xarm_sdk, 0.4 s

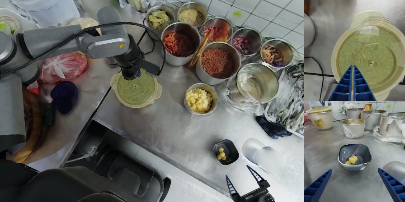R 279 -396 68, 57 74 -36, 79 -61 0, 100. L 433 189 168, 5 -21 -98, -99 -12 -3, 3. Camera 223 4 839, 20 11 -97, 49 -87 0
right.set_servo_cartesian([278.8, -395.5, 68.4, 179.7, -69.2, 52.4])
right.set_gripper_position(844)
left.set_servo_cartesian([433.5, 189.1, 168.1, -178.3, -12.2, -83.2])
left.set_gripper_position(25)

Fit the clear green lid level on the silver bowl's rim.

right.set_gripper_position(850)
left.set_servo_cartesian([433.5, 189.7, 159.8, -180.6, -12.3, -82.5])
left.set_gripper_position(0)
